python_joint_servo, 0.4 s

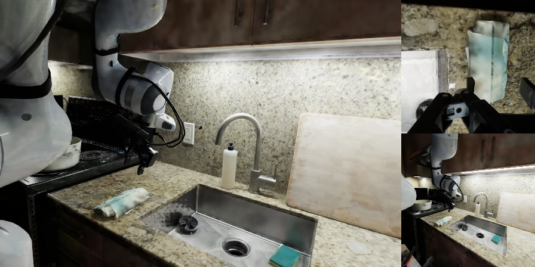R joints -67 17 87 -142 2 150 18, 452 228 170, 0 32 -95, -1 95 32, 60. Camera -65 -314 431, 86 49 -18, 50 -86 6
arm.servo_j([-1.169, 0.299, 1.522, -2.483, 0.029, 2.621, 0.318])
arm.gripper.move(0.060)

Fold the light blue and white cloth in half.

arm.servo_j([-1.173, 0.313, 1.522, -2.483, 0.029, 2.620, 0.303])
